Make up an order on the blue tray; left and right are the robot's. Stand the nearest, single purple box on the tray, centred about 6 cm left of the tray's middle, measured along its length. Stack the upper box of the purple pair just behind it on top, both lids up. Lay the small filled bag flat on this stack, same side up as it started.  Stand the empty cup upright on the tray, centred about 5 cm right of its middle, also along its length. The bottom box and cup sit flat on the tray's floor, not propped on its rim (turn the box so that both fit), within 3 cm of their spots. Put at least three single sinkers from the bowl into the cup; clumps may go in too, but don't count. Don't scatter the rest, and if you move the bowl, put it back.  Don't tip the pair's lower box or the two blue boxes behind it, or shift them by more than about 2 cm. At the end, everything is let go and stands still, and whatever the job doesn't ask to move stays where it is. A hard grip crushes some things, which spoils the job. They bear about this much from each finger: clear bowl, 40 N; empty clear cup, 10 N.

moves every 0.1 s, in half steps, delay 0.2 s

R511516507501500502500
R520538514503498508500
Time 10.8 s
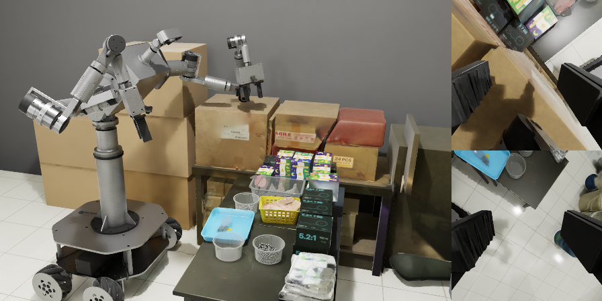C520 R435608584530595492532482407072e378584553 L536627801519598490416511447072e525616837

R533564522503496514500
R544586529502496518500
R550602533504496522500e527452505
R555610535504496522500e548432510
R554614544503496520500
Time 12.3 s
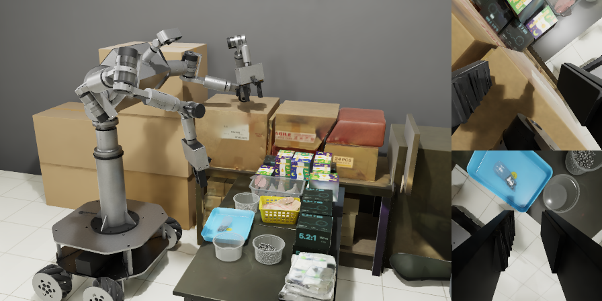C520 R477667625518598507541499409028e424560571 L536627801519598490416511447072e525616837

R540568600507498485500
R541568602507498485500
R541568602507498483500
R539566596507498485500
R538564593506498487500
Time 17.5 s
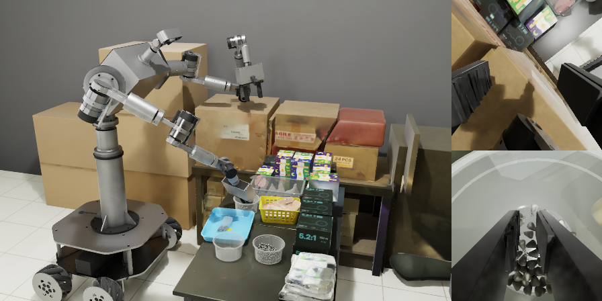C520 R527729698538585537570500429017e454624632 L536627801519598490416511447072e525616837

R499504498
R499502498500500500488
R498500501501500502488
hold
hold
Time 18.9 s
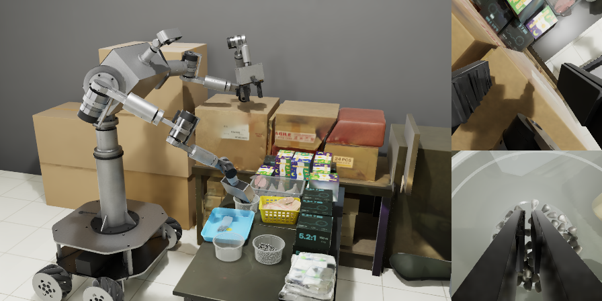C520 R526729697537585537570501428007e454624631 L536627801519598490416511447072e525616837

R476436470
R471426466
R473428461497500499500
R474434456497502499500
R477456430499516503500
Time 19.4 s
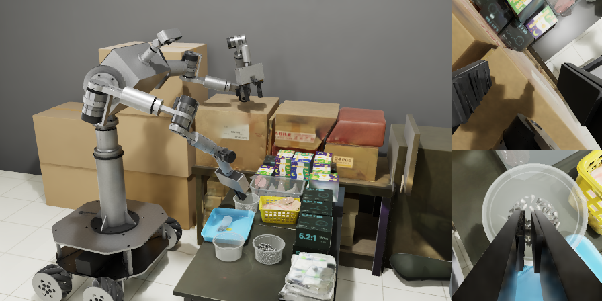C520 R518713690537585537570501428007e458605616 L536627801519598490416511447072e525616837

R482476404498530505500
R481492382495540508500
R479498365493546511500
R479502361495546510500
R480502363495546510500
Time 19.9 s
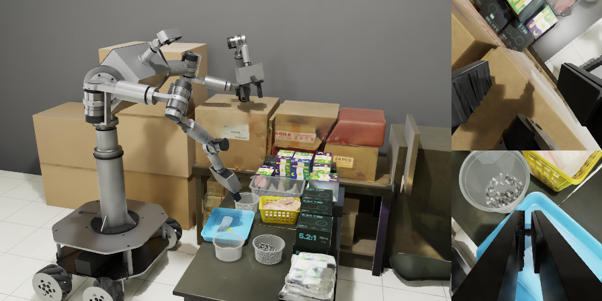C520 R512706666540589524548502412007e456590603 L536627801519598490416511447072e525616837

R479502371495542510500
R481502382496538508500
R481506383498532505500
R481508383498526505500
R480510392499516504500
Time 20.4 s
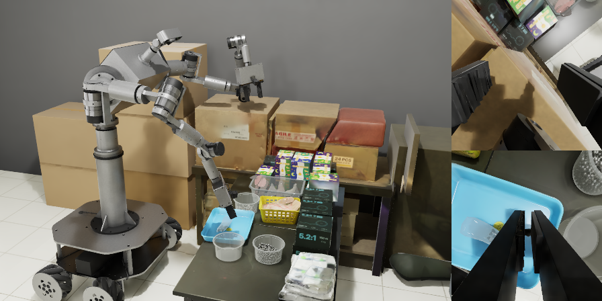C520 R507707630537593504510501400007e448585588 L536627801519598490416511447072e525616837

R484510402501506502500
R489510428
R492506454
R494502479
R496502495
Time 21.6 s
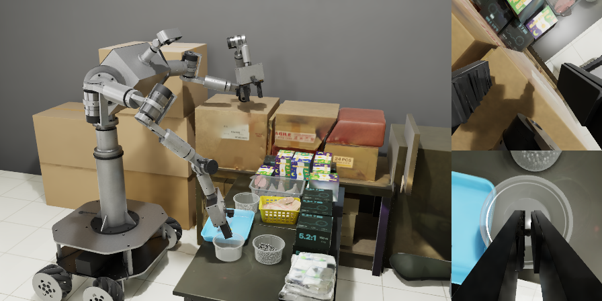C520 R503713604535594500499500400006e439588577 L536627801519598490416511447072e525616837

R510558516498500501505
R506542511
R505520507500498500520
R498506501501500502520
hold
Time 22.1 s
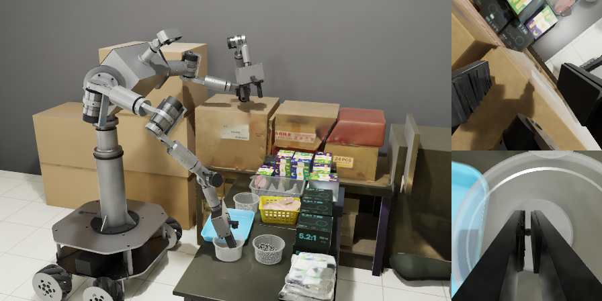C520 R507725607535594499499500400006e445598584 L536627801519598490416511447072e525616837

hold
hold
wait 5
R500480500
R500458500
R503430503
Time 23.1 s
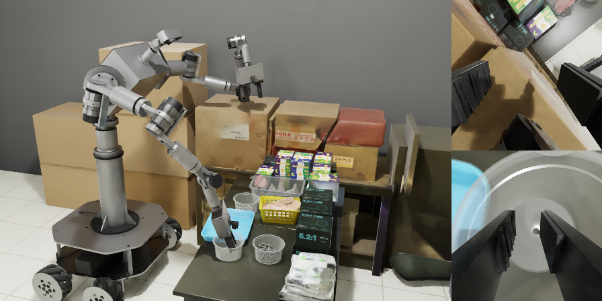C520 R507725608535594500500500400026e445597584 L536627801519598490416511447072e525616837

R503410508501498497500
R507426542502492493500
R506450576502486493500
R502476612502478493500
R503494633502474489500
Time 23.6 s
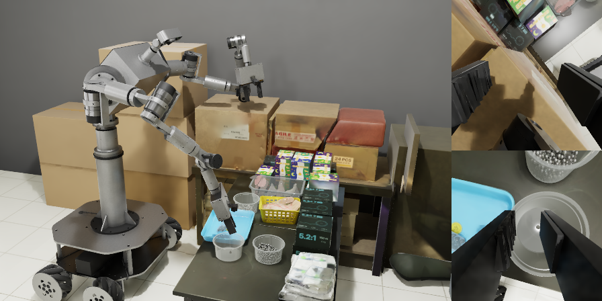C520 R506708614537593502503500400026e443586581 L536627801519598490416511447072e525616837

R500500642502472489500
R500500642501472491500
R500500642501474491500
R500500642503474490500
R504506635504478492500
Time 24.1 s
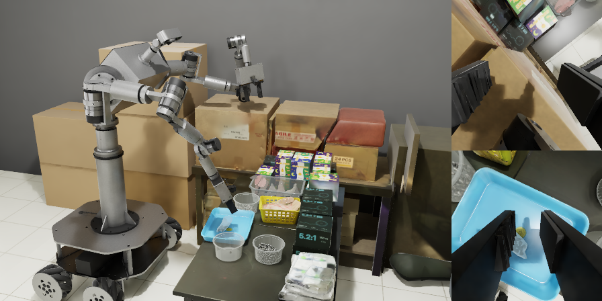C520 R507706650544589513527500404026e453587596 L536627801519598490416511447072e525616837

R507510625502482493500
R512516610501490496500
R516520598
R512516570
R508512546
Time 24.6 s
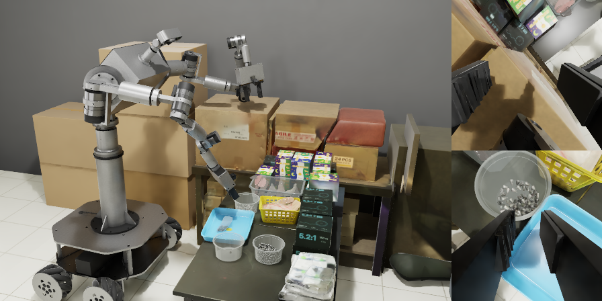C520 R510708681547586521541500409026e460595614 L536627801519598490416511447072e525616837

R505508519
R499502504
hold
hold
R515506505499510498490
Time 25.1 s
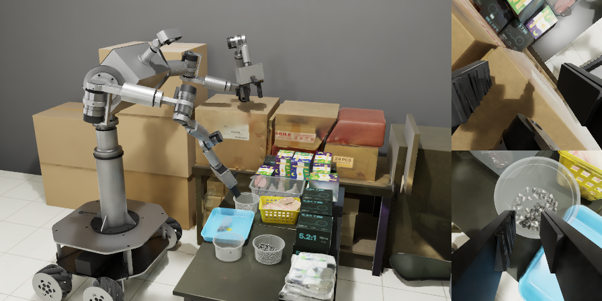C520 R512711691547586521541500409026e461599625 L536627801519598490416511447072e525616837

R529510509501522496490
R543516519502538493500
R555522523502550493500
R548526527502546493500
R544528522502542493500
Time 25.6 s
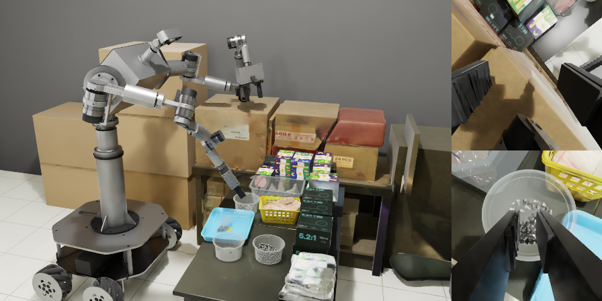C520 R518713692553584512523499403017e461604631 L536627801519598490416511447072e525616837

R528534518502526495500
R513540512502512499500
R507540502500506500500
R503538501
R498522501
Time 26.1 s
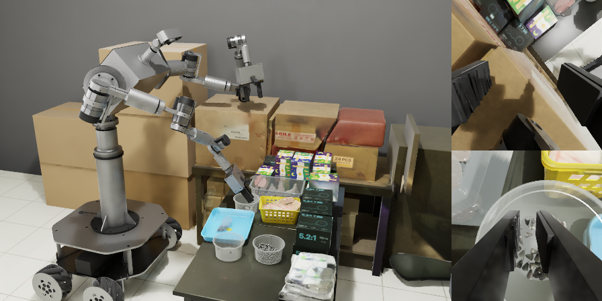C520 R529722697558581495491500400017e455617652 L536627801519598490416511447072e525616837

R498506501
R500500500
hold
hold
hold
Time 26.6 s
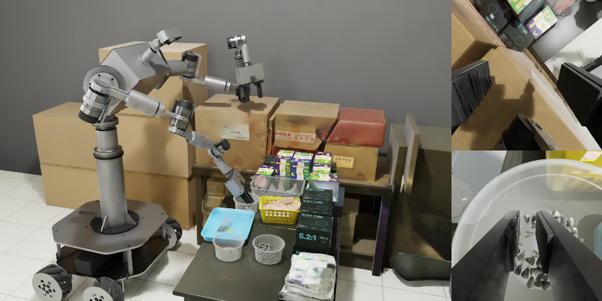C520 R529726697558581495491500400017e452620655 L536627801519598490416511447072e525616837

hold
R501506497
R500514494
R499518496
R499518498
R498510501
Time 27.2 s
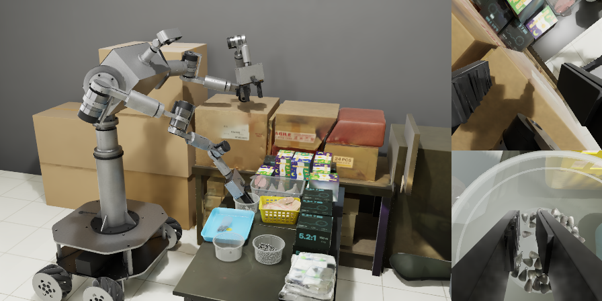C520 R529728696558581495490500400017e452621656 L536627801519598490416511447072e525616837

hold
hold
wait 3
R500502500
R500502500500500500488
R499502498501500502488
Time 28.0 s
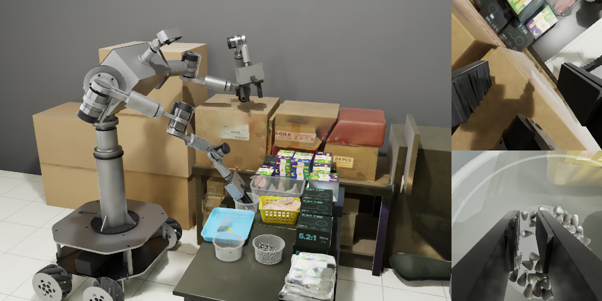C520 R529729696558581495491500400017e451623657 L536627801519598490416511447072e525616837

hold
hold
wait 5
R496490501
R494478502
R484464502
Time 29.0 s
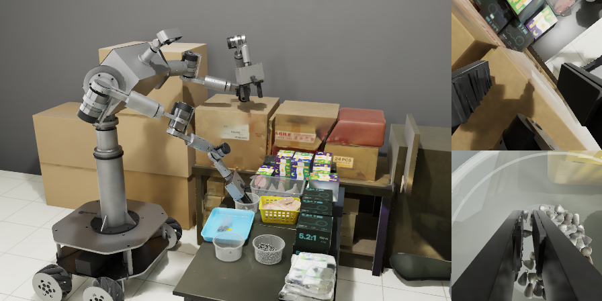C520 R529729697557582495491501400010e451622656 L536627801519598490416511447072e525616837

R471454502
R463440503
R455430504
R456432501
R459436498e516460467
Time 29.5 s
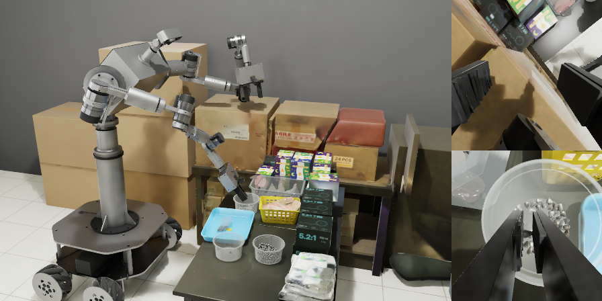C520 R522719698557582495490501400010e457614649 L536627801519598490416511447072e525616837

R467454467499498503491e513466447
R476472440500498506491
R486488401502498510491
R489498374500496513491
R491502358498496513491
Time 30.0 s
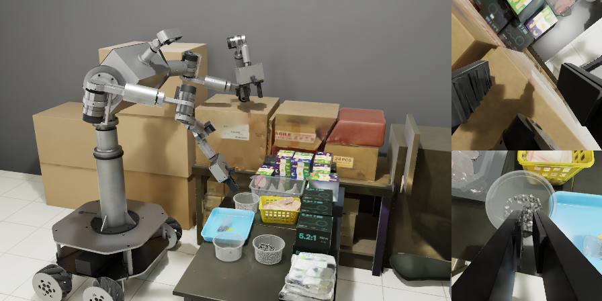C520 R510705689554584497493501400010e461601633 L536627801519598490416511447072e525616837

R490502359500496513491
R489502357500498513491
R490502359501498515491
R491502369500500513491
R491504376499500509491
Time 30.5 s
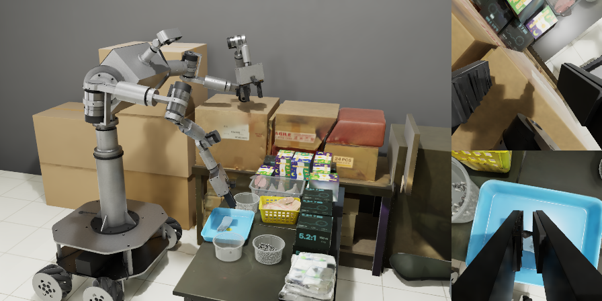C520 R508706655544590499497500400010e457592604 L536627801519598490416511447072e525616837

R489506376500500506491
R488508372500500506491
R488510385
R491512399
R493508428
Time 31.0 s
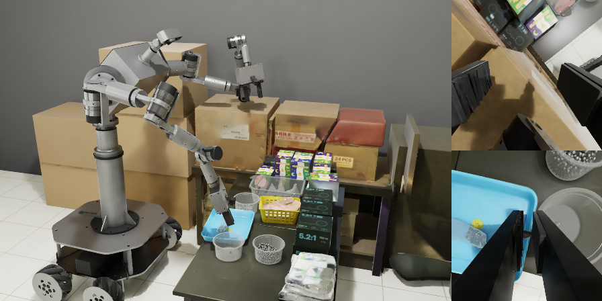C520 R505708622536593500501500400010e444588582 L536627801519598490416511447072e525616837

R493506451
R496504478
hold
hold
hold
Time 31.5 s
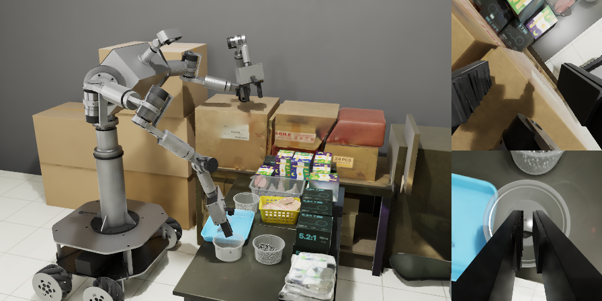C520 R503710604535594500500500400010e437589574 L536627801519598490416511447072e525616837

R505518496
R508536493
R509554488
R512566487
R507556489
R504542492
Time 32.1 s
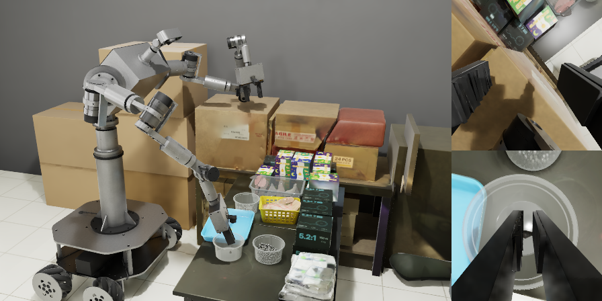C520 R505717602536593500500500400010e438593576 L536627801519598490416511447072e525616837

R503520497501502502517
R497506499501502502517
hold
hold
hold
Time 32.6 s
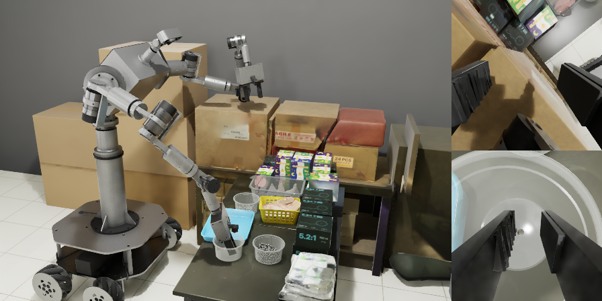C520 R506726601535594500499500400027e440600579 L536627801519598490416511447072e525616837

hold
hold
hold
hold
hold
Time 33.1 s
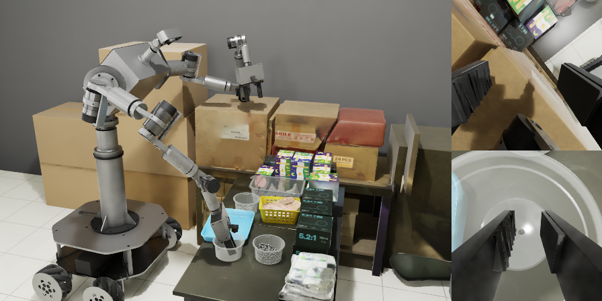C520 R506726601535594500499500400027e440599579 L536627801519598490416511447072e525616837

R500476500
R500454500
R504428505499498498500
R502408510
R507430555502490495500
R507460595504484492500
R502482625501480491500
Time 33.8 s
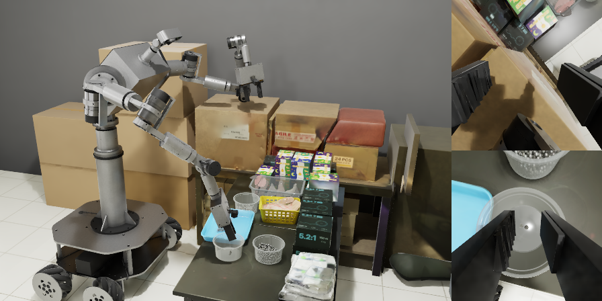C520 R506710604535594500501500400027e438590576 L536627801519598490416511447072e525616837

R503494644500474489500
R501498651503472490500
R500500649503474490500
R500500649501474491500
R500500649501474491500
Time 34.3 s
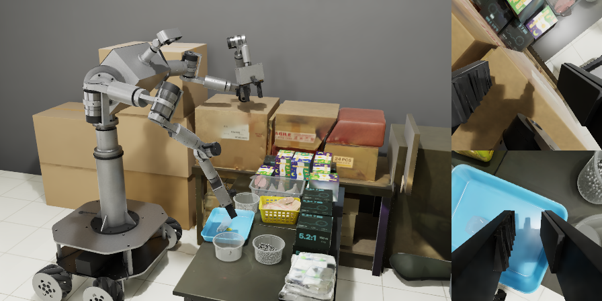C520 R507706639543590510522501402027e448589588 L536627801519598490416511447072e525616837

R504504641504480492500
R506508634502482495500
R513516619501488496500
R517520606
R513518576
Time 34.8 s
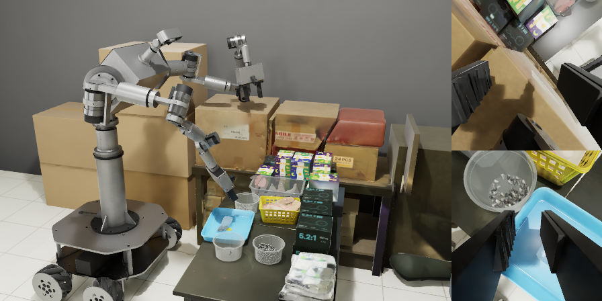C520 R508707674546587520540500408027e458595607 L536627801519598490416511447072e525616837

R509512550
R506506521
R500502506
hold
hold
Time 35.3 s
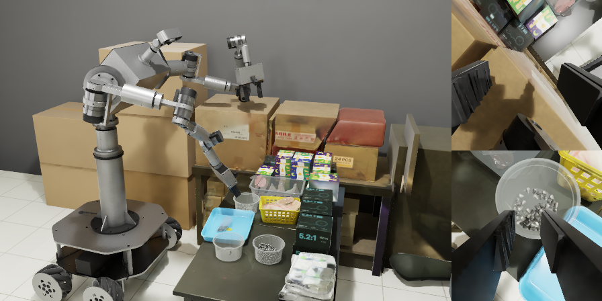C520 R512710692546586521541500409027e460601622 L536627801519598490416511447072e525616837

hold
R511506507502486499487
R522512513503474497487
R533518516504464494500
R532522518505460496500
R526516508503476497500
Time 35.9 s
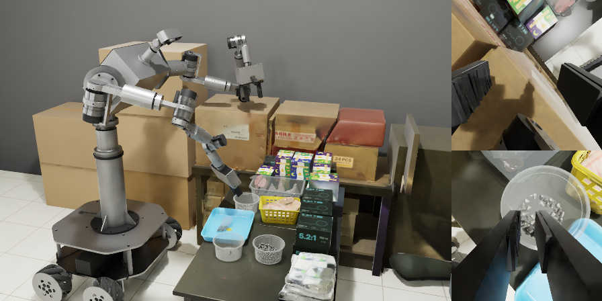C520 R514711694545585527551501414016e460602621 L536627801519598490416511447072e525616837

R523516511503478497500
R517514511502482499500
R519520510504482501500
R516514509504482499500
R510528505504492499500
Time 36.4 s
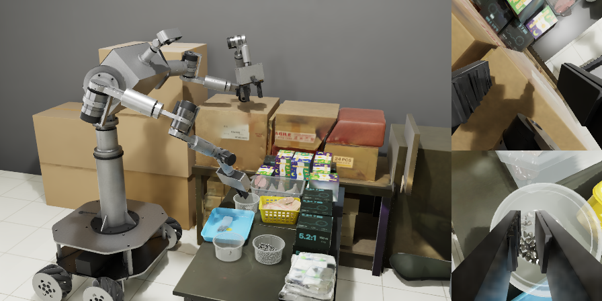C520 R522716699537583542576499435015e457613621 L536627801519598490416511447072e525616837

R512538510502490499500
R505540509
R500536506
R497522503
R498506501
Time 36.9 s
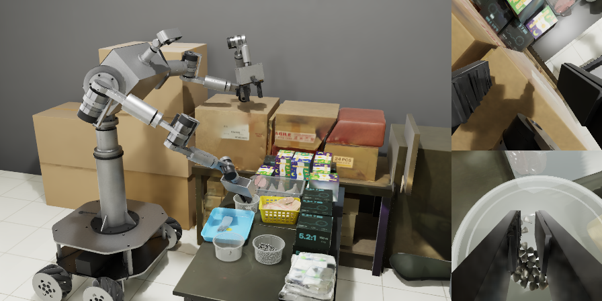C520 R525724700534582547581500442015e453625626 L536627801519598490416511447072e525616837

hold
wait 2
R496506501
R492512501
R492512495
R492510490
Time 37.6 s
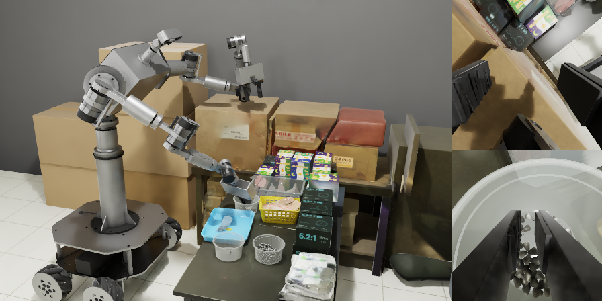C520 R524727700534582547581500442015e452628627 L536627801519598490416511447072e525616837

R491510488
R491510488
R495506493
hold
hold
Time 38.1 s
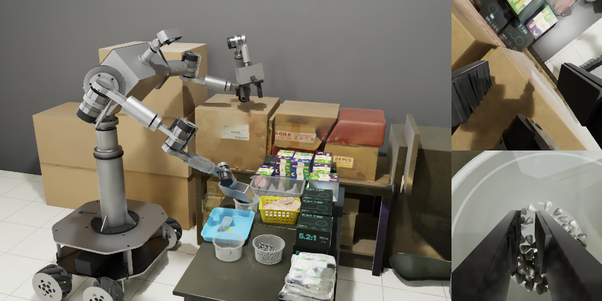C520 R523728699534581548581500442015e451629625 L536627801519598490416511447072e525616837

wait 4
R500498500
hold
R497498497
R495498493
R498502494
R499506498
R499504498500500500491
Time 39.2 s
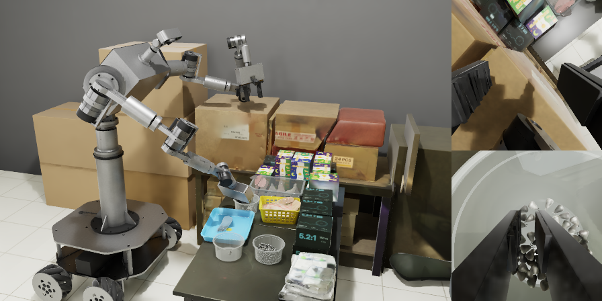C520 R522728698534581548581500442015e451629624 L536627801519598490416511447072e525616837

R500500500500500500491
hold
hold
hold
hold
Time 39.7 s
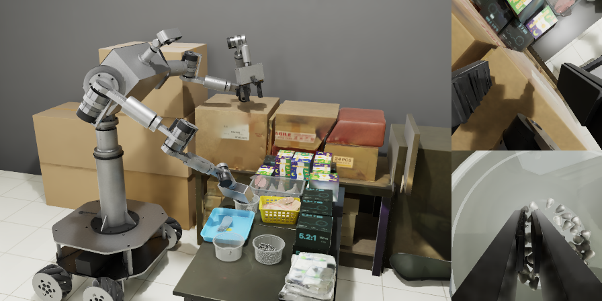C520 R522729698534581548581501442007e450628623 L536627801519598490416511447072e525616837

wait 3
R497490497
R495480493
R489466483
R485456476
R481442464
R474432458
R475432454
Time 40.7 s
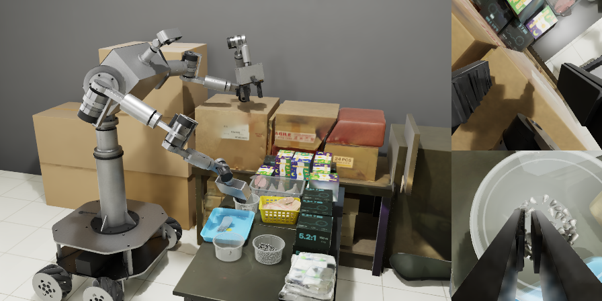C520 R519723694533582547581501442007e452623616 L536627801519598490416511447072e525616837

R477434453
R481450437497514503500
R484466421496528506500e499420462
R487482405494538506500
R491496393493546509500
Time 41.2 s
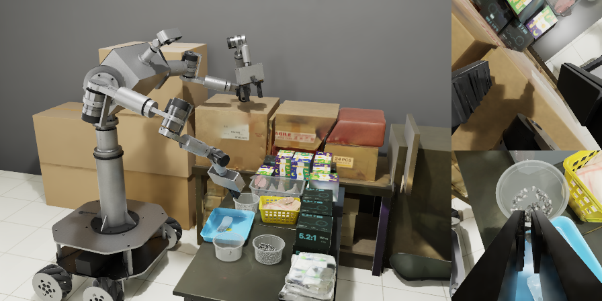C520 R511706679535583544576502435007e452603598 L536627801519598490416511447072e525616837

R490498391493546511500
R490498389493548511500
R491500393493548511500
R491500397493544511500
R489500406495538510500
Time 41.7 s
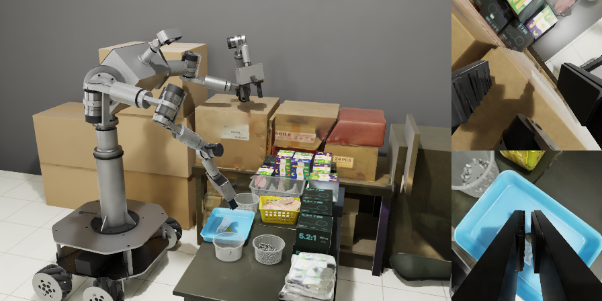C520 R508706652541588523543503410007e450591590 L536627801519598490416511447072e525616837

R490502414496534508500
R491504410496532508500
R489504404496528508500
R489508404497516503500
R490512408498506501500
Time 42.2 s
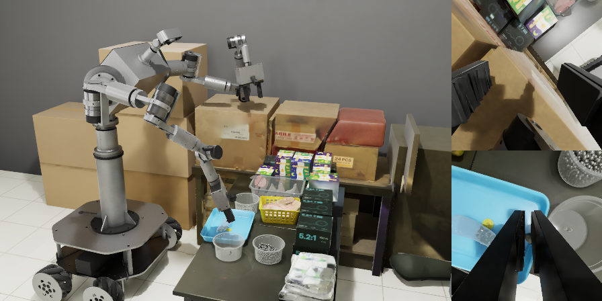C520 R505707623536593503505501400007e443589581 L536627801519598490416511447072e525616837

R493510432
R493506458
R495502481
hold
hold
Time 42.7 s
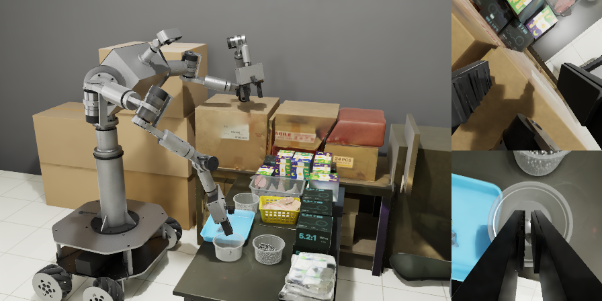C520 R503709605535594500500500400007e436589574 L536627801519598490416511447072e525616837

hold
R504518501
R508538499
R508558499
R510570498
R506558498
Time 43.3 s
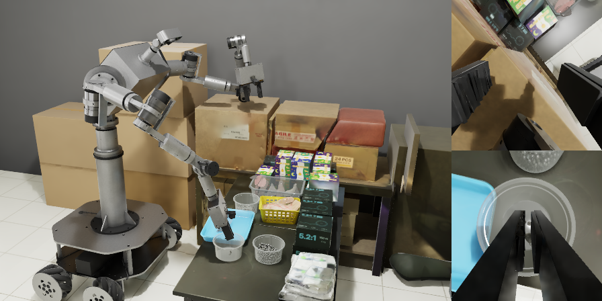C520 R504715604536593499500500400006e438592575 L536627801519598490416511447072e525616837

R503542501
R503522501501500502520
R498506501501500502520
hold
hold
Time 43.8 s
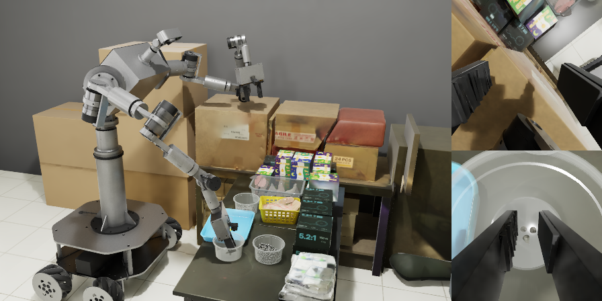C520 R506726604535594500500500400024e441600580 L536627801519598490416511447072e525616837

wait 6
R500480500
R502460499
R504436499
R501418502
R501434521498486501540
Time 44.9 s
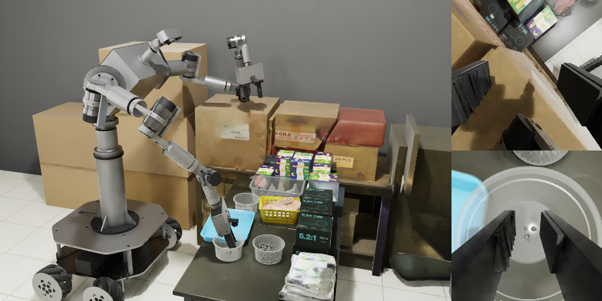C520 R506721604535594500500500400026e440598579 L536627801519598490416511447072e525616837

R499458539496474506540
R495484557495464510513
R494502570493454511500
R490508574491452512500
R489510576492452513500
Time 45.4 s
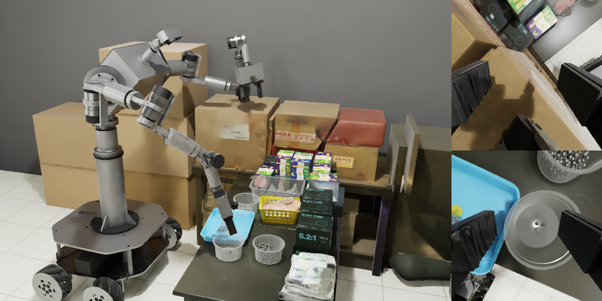C520 R505708612530595503519497402066e440589577 L536627801519598490416511447072e525616837

R489510576492452513500
R489510576492450513500
R490510578492450513500
R490510578492452513500
R490510574492454513500
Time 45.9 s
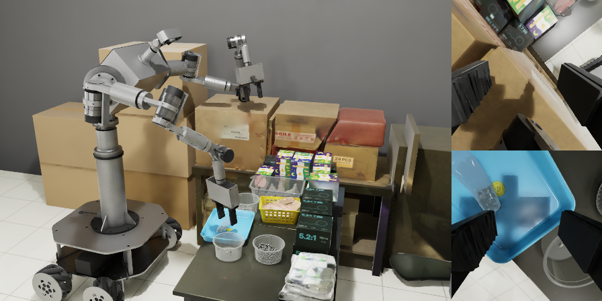C520 R502711634514599505567495426066e450593592 L536627801519598490416511447072e525616837

R492510571491456512500
R493508556495466508500
R495504538498478505500
R497502516499490503500
hold
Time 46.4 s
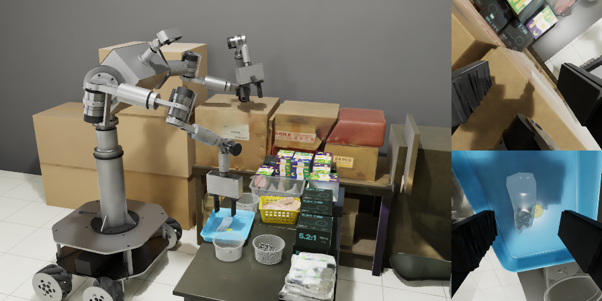C520 R499713651502600501590499457066e458598608 L536627801519598490416511447072e525616837

hold
hold
R501520502500498500500
R500542506500494500500
R496560508500492500500
R496568508500490500500
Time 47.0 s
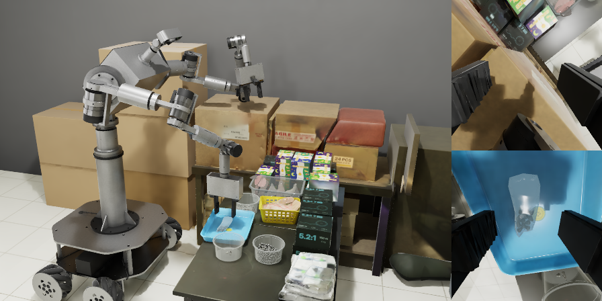C520 R499716652501600501592499461066e458600610 L536627801519598490416511447072e525616837

R497554503499494503500
R496536501
R499518503500500500495
R498506501500500500495
R500500500500500500491
